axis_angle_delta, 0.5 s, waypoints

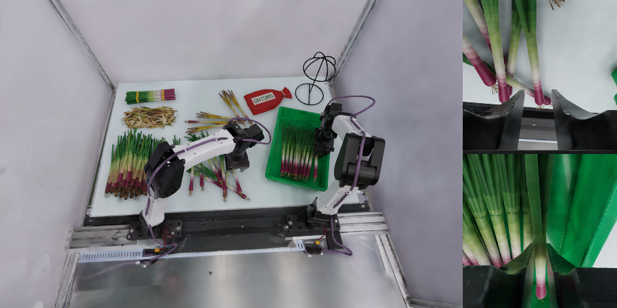R 281 -372 41, 11 -3 -99, -28 -96 0, 13. L 208 -18 87, 16 4 -99, 14 -99 -2, 34. Camera -169 13 963, 45 -1 -89, -5 -100 -1

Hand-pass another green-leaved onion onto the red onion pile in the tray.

right position: 0.1 0.0 0.1; rotation: -0.23 -0.97 0.00 0.2; gripper: 2.8
left position: 0.9 0.5 -0.9; rotation: -0.01 0.00 1.00 1.9; gripper: 2.4
